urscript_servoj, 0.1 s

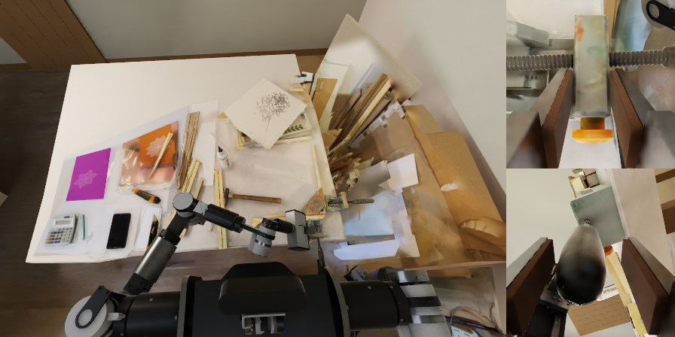R joints -93 84 -33 -115 74 -120 -4, 133 -259 37, 100 -1 -4, -4 34 -94, 37. L joints 9 116 -3 -91 -65 60 -28, 240 -235 49, -2 -65 -76, -100 3 0, 19. Camera 61 6 1038, 46 -1 -89, -5 -100 -2
servoj([-1.6242, 1.4725, -0.5726, -2.0000, 1.2956, -2.0866, -0.0639]) # right
rq_move(126) # right
servoj([0.1511, 2.0214, -0.0473, -1.5817, -1.1290, 1.0408, -0.4841]) # left
rq_move(188) # left

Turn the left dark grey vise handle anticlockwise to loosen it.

servoj([-1.5346, 1.5613, -0.6804, -1.9837, 1.3355, -2.2197, 0.7610]) # right
rq_move(123) # right
rq_move(231) # left
